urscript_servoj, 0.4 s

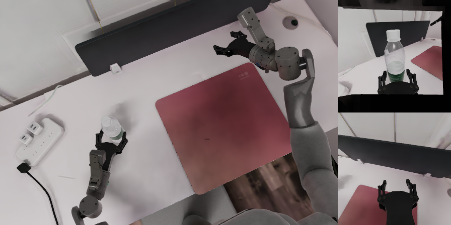R joints 14 24 9 -95 -1 54 37, 577 -315 220, 78 23 -57, 29 -96 1, 72. L joints 14 9 -3 -91 -4 -4 -37, 461 151 94, 82 -54 -17, -55 -84 1, 72. Camera 190 53 1038, 27 -11 -96, -39 -92 0
servoj([0.2474, 0.4201, 0.1604, -1.6515, -0.0114, 0.9394, 0.6481]) # right
rq_move(0) # right
servoj([0.2453, 0.1601, -0.0497, -1.5950, -0.0783, -0.0640, -0.6405]) # left
rq_move(0) # left

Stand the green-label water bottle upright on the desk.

servoj([0.2116, 0.1786, -0.0180, -1.5726, -0.0834, -0.0597, -0.6241]) # left
rq_move(144) # left
